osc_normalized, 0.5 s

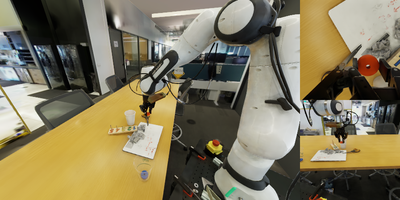R 562 -48 135, 2 -3 -100, 11 99 -3, 37. Camera 106 448 565, 60 -68 -43, -75 -66 0

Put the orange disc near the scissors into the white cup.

[0.421, 0.158, 0.059, 0.005, 0.000, 0.000, 1.00]
